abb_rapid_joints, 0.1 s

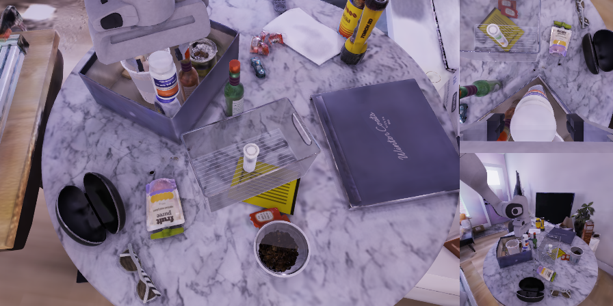R joints 23 7 -23 -138 2 142 114, 491 -4 237, -3 -2 -100, -94 -33 3, 67. Camera 593 -433 670, 3 45 -89, 100 -7 0
MoveAbsJ [22.6,6.9,-22.7,-137.7,2.4,142.4,113.9], vmax, fine, tool0;
g_MoveTo 67.2;

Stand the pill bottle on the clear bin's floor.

MoveAbsJ [22.4,7.1,-22.3,-138.6,4.7,144.9,111.6], vmax, fine, tool0;
g_MoveTo 63.9;
